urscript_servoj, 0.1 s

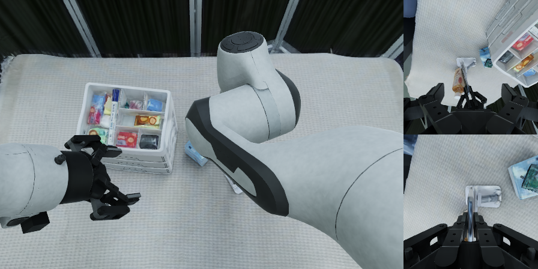R joints 39 1 -18 -134 -3 119 -142, 405 -104 188, -23 -15 -96, 83 49 -28, 9. L joints -55 -86 42 -167 35 115 149, 290 134 357, 26 -45 -86, 86 50 0, 85. Camera 173 -5 884, 36 1 -93, 6 -100 1
servoj([0.6877, 0.0091, -0.3137, -2.3450, -0.0587, 2.0734, -2.4851]) # right
rq_move(229) # right
servoj([-0.9624, -1.4933, 0.7404, -2.9222, 0.6101, 2.0120, 2.6089]) # left
rq_move(0) # left

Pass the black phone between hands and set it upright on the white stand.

servoj([0.6870, 0.0220, -0.3134, -2.3624, -0.0409, 2.1078, -2.4723]) # right
rq_move(254) # right
